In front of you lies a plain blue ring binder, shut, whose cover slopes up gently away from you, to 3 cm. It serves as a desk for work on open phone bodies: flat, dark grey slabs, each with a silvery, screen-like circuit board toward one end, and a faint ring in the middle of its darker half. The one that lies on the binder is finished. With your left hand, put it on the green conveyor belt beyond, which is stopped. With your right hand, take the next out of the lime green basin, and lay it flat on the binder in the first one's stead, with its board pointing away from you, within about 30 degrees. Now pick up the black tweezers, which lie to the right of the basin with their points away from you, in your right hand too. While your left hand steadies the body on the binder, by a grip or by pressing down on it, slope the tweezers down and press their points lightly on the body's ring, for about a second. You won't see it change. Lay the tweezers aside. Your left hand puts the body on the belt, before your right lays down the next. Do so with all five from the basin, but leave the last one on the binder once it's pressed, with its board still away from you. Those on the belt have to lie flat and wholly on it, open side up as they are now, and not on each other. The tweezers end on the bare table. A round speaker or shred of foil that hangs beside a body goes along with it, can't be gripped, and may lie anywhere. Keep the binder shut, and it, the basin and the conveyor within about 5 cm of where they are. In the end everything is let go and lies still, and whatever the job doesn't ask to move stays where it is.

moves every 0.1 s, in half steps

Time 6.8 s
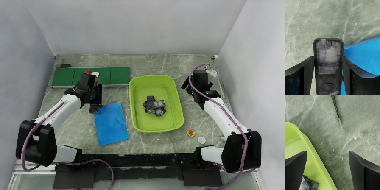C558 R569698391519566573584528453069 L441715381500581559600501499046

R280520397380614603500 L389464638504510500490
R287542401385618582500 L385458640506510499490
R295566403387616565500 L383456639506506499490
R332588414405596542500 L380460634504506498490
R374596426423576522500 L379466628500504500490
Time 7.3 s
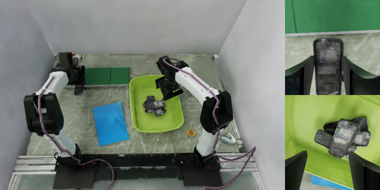C558 R534706386506597524542520411069 L418713405499581558600500502046

R438570440449552506500 L380480620497504499490
R470536464470534499500 L380490616
R485510481486520498500 L389510600495504498490
R492504484491510496500 L400522585493504499490
R496502484493504495500 L426528558493504499490
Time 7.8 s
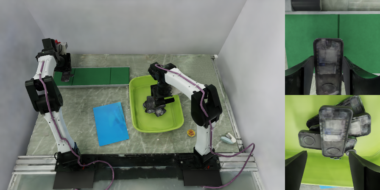C558 R526717380506600504521502402069 L392715429496582557600501506046

R497500486493502495500 L447526541493504499490
R499498485493500495500 L469516523495504498490
R500496487493500495500 L476502519
R500496487493500495500 L484498513499504498490
R500496487493500495500 L487498509
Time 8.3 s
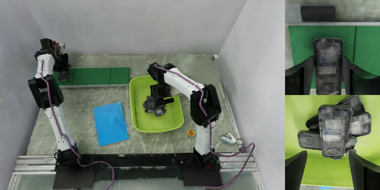C558 R525717380507600503520501402069 L384723435496585553600501507046

R502496486493500495500 L490492507
R504498487495500496500 L496488505
R504498491 L497482506
R503500496 L497476506
L495476507
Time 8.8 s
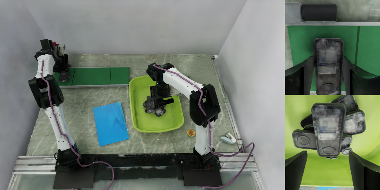C558 R525717378509600500520498402069 L384725435496585552600501506046

L497476506
L497478506
L499488503
hold
hold
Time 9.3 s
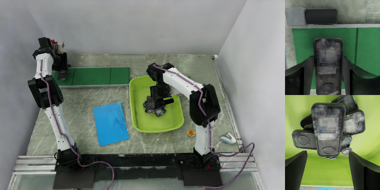C558 R525717378509600500520498402069 L383722436497584554600500505046

hold
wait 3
R492518502503502501500 L499518503
R485538501504506503500 L498536505503498501490
R486548498 L497544504
R491552496500502500500 L500552500500498500490
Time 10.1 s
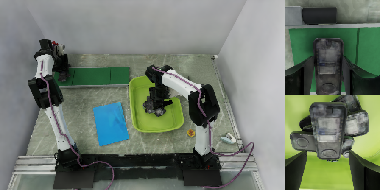C558 R524721378509600501519500402069 L383726435498585553600500505046

R497538499 L500534500
R500528500497500499500 L498518505
R503522496 L498514505
R504520495 L498514501
R504518495 L500514500
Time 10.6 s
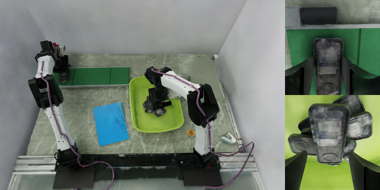C558 R523723378508600502519500402069 L383727436497584554600500505046

R503518496 L499514498
R503516496 L501512497
R504512495
R503506496 L499496503
L499496503
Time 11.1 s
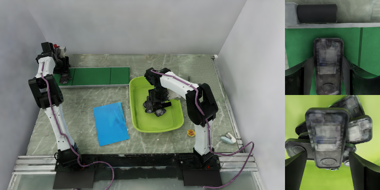C558 R523725378509600500519499402069 L384730435498585553600500505046

L497496504
L499496503
R501498497500500500462 L498496501500498500516
R501498497500500500462 L499496503500498500516
R503498496498500501472 L499496503500498500515
R503498496498500501485
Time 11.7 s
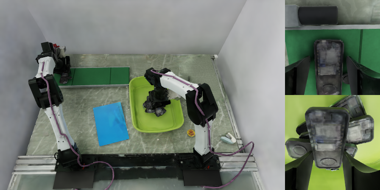C558 R523725378509600501519499402046 L383729436497584554600500505061

R503498496498500501485
R503498496498500501485
R503498496
R504466491497490499490 L502474495
R506436486495482498490 L503452489497502499500
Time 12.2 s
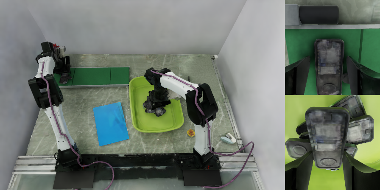C558 R523725378509600500520498402046 L383728436497584554600500506061

R501388484499444498490 L502422486500500500500
R494344492504412503490 L500400482503500501500
R449342488514386506490 L517394462506498503506
R412360469521374505490 L532382445513496507506
R376410438520376499490 L561394410513496507500
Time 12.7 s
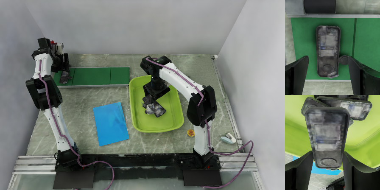C558 R515703375504600509565504424046 L385718429496585552600500508067

R351448426518384495490 L578410394515494508500
R345482431518398491490 L597438391513498504500
R345502440519408488490 L606462391510500502500
R346532449519424493490 L594480402507500501500
R345554452519436497490 L581490409504500500500
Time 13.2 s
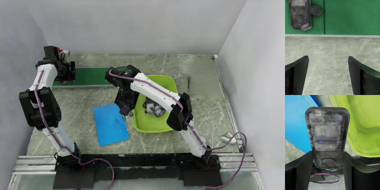C558 R483702359499599516597505477046 L403709405495584553600501508067

R367594456512458498490 L558494434504500500500
R385624465508476498490 L545500452502502499500
R417618480507488501490 L529504474
R431600497509494504490 L520510483499502498500
R451570510511498508490 L514508488
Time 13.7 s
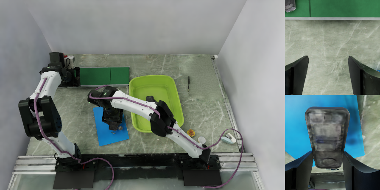C558 R468725349503599514600498493046 L410709397496585553600500507067

R459550517510500511490 L510502493
R468536517509502509490 L508502494
R470526516509502509490 L508500494
R472518515509500509490 L508500494
R475516513508500507490 L509498495
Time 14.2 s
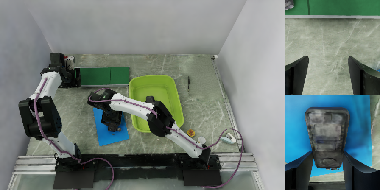C558 R467730350502599515600499494046 L411710397496585552600500507067

R479514511507502505490 L506494499
R479510511508502507490 L504494503
R479510511508502507490
R478510509507500505490
R478502509508500507523
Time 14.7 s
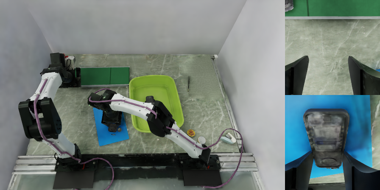C558 R467731350502599515600498493047 L411709397496584554600500506067

R478500509508500507523
R478500509508500507521
R478500509507502505500
R488470511508500503500
R497438511511500499500
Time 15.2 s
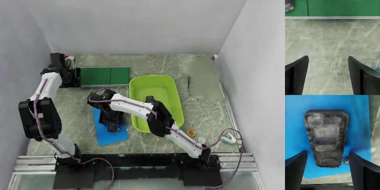C558 R465730350501599517600500493068 L411709397496584554600500506067

R521394523516500496500
R551358530520498494500
R574348552527500495500
R585336573534500500500
R605336603545500508500
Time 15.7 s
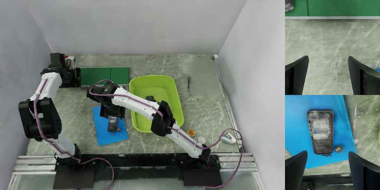C558 R471714356503596527600498494068 L411709397496584554600500506067

R622348624554502513500
R650390625554502508500
R646422630556500507500
R638450629554498504500
R638460627555498501500
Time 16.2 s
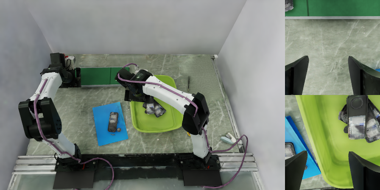C558 R500701372506589545599498490068 L411709397496584554600500506067

R633458627553496502500
R634450624554494504500
R628442625556492507500 L510494493504498503500
R627442624557490506500 L519486484509494504500
R627446624558488504500 L551486463513494507500
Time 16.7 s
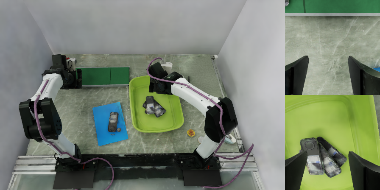C558 R534702391509576564599498488068 L414711394496585552600500507067

R627450624557488502500 L574478448518494509500
R627460624556486500500 L598478436520496508500
R629466623555486498500 L607486429520494508500
R628472621560486498466 L608502426519492506500
R626470622564488498466 L607514424516492505500
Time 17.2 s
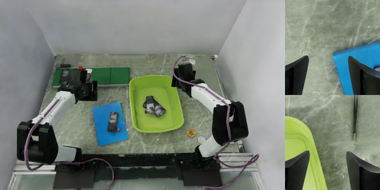C558 R561707406512564576599498486061 L435711380497582558600502501067

R604498610560490498474 L603530424515490503500
R584532598553492498500 L601540425513490504500
R552556574537492497500 L590542435513492504500
R532556553526494498500 L578538446512492505500
R518518547526496498500 L554522470513492503500
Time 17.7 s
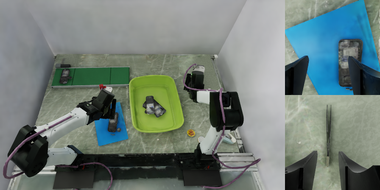C558 R581726416515554583599499483035 L460722361500580560600505493067

R514490545526496498500 L539510484512492501500
R513480538524498499500 L522506495507494501500
R513484529517498498500 L514504497505496502500
R509484522515498499500 L504504503
R506480520512498498500 L498502505505496504500
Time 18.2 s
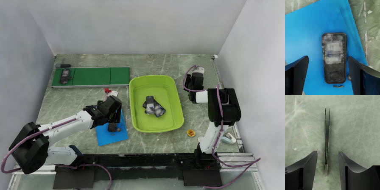C558 R582728419515551585599499483035 L466723358503579561600503492067

R506476520513498500500 L491500509505496504500
R506474520513498500500 L490500507505496504500
R504474521513496500500 L490500507505496504500
R506474520513496500500 L490500507505496504500
R505478518511498499500 L490498507505496504500
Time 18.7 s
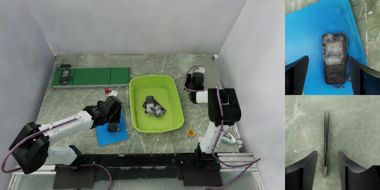C558 R583727420515549586599499483035 L465723358502579561600503493067

R502482512508498498500 L492498506503496505500
R497488508 L496500505
R497492506
R497496504
L503496501
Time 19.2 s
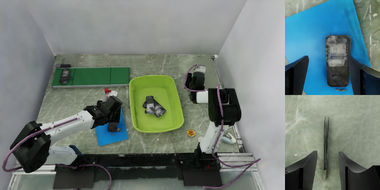C558 R583726421515546587599499484035 L464724359499578562600506494067

L503496501
L503496501
L503496501
L504496500
L503496501
L503496501
L503496501
L503496501
L503496501
L503496501
L502496499
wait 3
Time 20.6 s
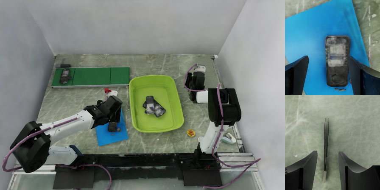C558 R583725421515546588599499484035 L464723359499578562600506495067

hold
hold
hold
R498512501503506501500 L514510506504496495500
R496524502504510500500 L529520512508490494500
R494534501504508500500 L530534509506492495500
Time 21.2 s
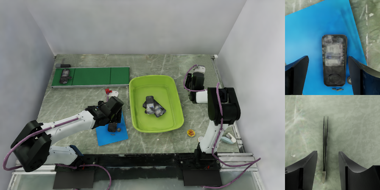C558 R583728421516547587598499482035 L467725358499578562600505495067

R488534502505504502500 L521548510503494496500
R488524499504500503500 L506540508502496499500
R491520496 L496532505
R494510492 L490528498
R494506492 L487526496
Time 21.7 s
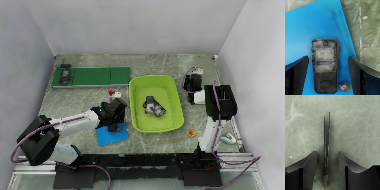C558 R582732422516546587598499482035 L470728360501578563600503496067

R493506490 L487524496
R493506490 L487524496
R494508488 L486524494498498505500
R494508488 L486524494498498505500
R495506491 L487522496498498505500
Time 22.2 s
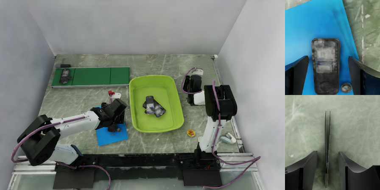C558 R582732422516545588598500482035 L469730359500578562600504496067

R497504495 L490514498
R498504496 L496504502
R500504496
R500504496
R501504497
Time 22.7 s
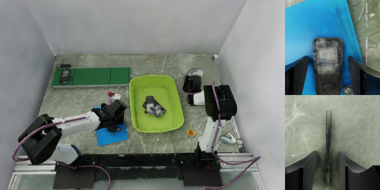C558 R581732422516545588598500482035 L468731359498578563600505496067

R501504497
R501504497
R501504497
R501504497
R501504497
R501504497
R501504497
R501504497
R501504497
R501504497
R501504497
R501504497
R501504497
R501504497497500499466 L500500500498500501463
R501504497497500499466 L500500500498500501463
R499504498497500499478 L500500500498500501473
R496504497 L502500499500500500484
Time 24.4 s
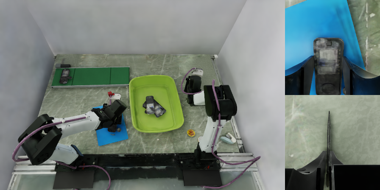C558 R582732422517545588598500481005 L468731359498578563600505496046

R497504499 L502500499500500500484
R497504499 L500500500500500500484
R495480496493494499497
R492460493487492496497
R495414491482484487497
R498370496483476480496
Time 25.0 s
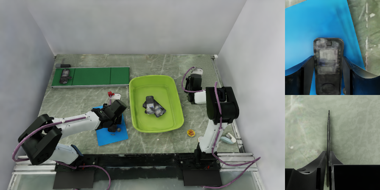C558 R581731418516554583599496484005 L468731359498578563600505497046

R495330487489466465497
R492308475494462454497
R469340435497456445497
R444382405497452438497
R427428380496450439497
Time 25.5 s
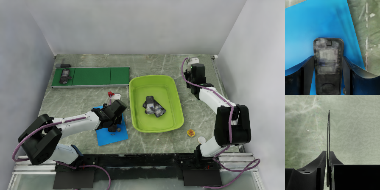C558 R573705407508557582595472511005 L468731359498578563600505497046

R427464362495450437497
R432478360494454440497 L502500499
R437478364499456442497 L501502497
R437474368504458446497
R438474372507458449497
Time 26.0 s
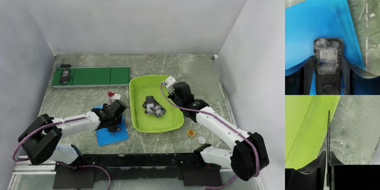C558 R554703377496562579570445546005 L468731359498578563600505497046

R434474376508460451497
R430472381512460453497
R423470382516460456497
R420460384519460463497
R410450387522460473497
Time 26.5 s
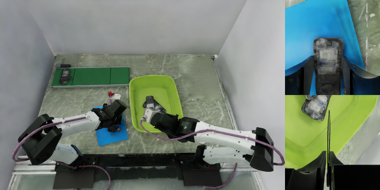C558 R536703348483564575524429566005 L468731359498578563600505497046

R398444386523460479497
R387454381522456482497
R378462376521454485497
R355490393516458492497
R334514410511464499497
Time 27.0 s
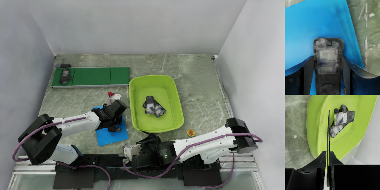C558 R514702321468564570483423562005 L468731359498578563600505497046

R327540466506480508497
R318554506504488516497
R342544539501494520497
R364524559499498521497
R392502556500500522497
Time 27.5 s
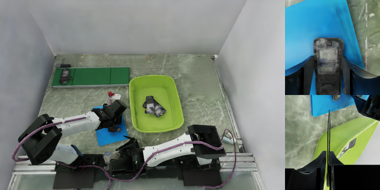C558 R493716323470565570473424559005 L468731359498578563600505497046

R409488547502500521497
R425486534503500519497
R439486529502502517497
R450486526502502517497
R458484524502504517497
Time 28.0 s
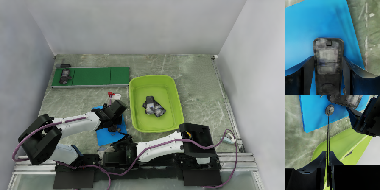C558 R487718328470565570473424559005 L468731359498578563600505497046

R460482518503502519497
R463480515503502519497
R462480513503502519497
R464480514502502517497
R464480514502504517497
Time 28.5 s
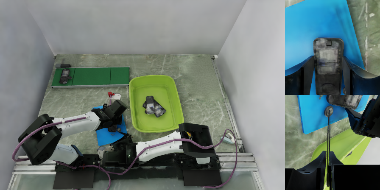C558 R486719328470564570473424559005 L468731359498578563600505497046

R466480513502504517497
R468480512502504517497
R475482508503502514497
R484488504503500510497
R492492502
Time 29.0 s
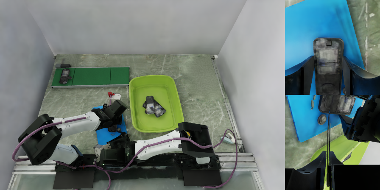C558 R482717330466562570479422559005 L468731359498578563600505497046

R499494503
R504496503
R504498503
R505498502
R504500500
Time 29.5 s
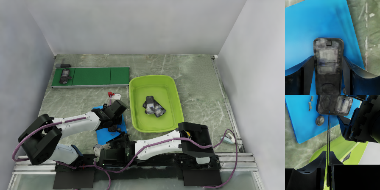C558 R481716330465561571480421558005 L468731359498578563600505497046

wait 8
R489508510
R477516521498498501497
R480528522
R484540517498500501497
R488540504
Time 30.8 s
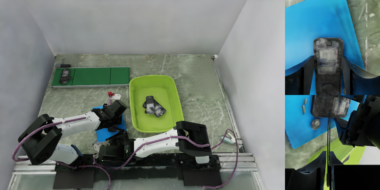C558 R480718333466560572482420558005 L468731359498578563600505497046

R494540497498498496497
R498534496497498495497
R498528496497498495497
R501524497
R498520496
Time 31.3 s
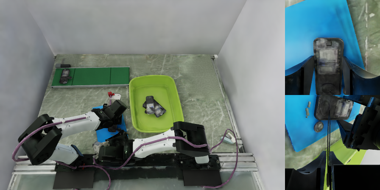C558 R480720333466560572481420558005 L468731359498578563600505497046

R500520496
R500520496
R500520496
R500516496
R501512497
R501510497
